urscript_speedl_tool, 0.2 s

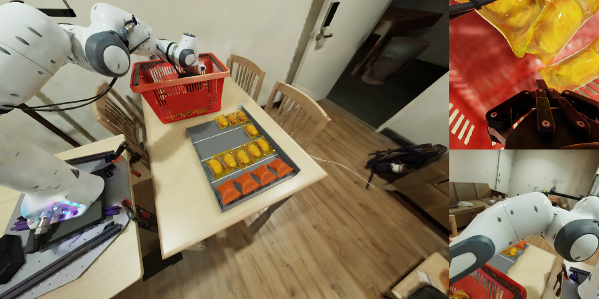R -225 536 892, -13 99 2, -99 -13 10, 2. Camera 575, 0 80 61, 100 1 0

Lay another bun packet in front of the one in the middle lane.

speedl(in_tool([0.002, 0.006, 0.010, 0.02, 0.00, 0.01]), a=5)
rq_move(249)
